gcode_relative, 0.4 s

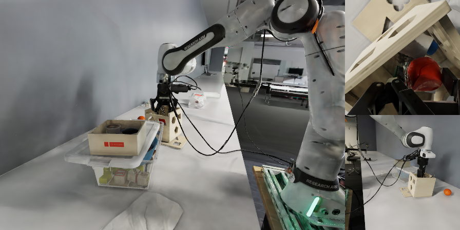R 600 -176 106, 0 1 -100, 79 62 0, 58. Camera 356 619 379, 23 -93 -30, -96 -26 8

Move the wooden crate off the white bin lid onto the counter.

G91 G1 X-0.3 Y0.4 Z0.8 A0.0 B0.0 C0.0 S57.4
